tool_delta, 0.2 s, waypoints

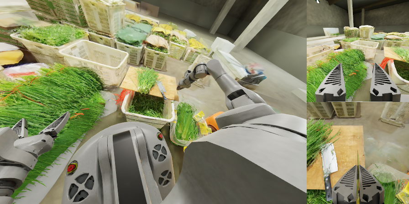R 381 536 652, 3 91 42, 100 0 -6, 4. L -362 414 173, -37 36 86, 92 2 39, 119. Base. Head -25 54. Camera 960, 17 76 62, 98 -22 0

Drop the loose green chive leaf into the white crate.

R499482487504504495496 L500500500500500500499 B500500500
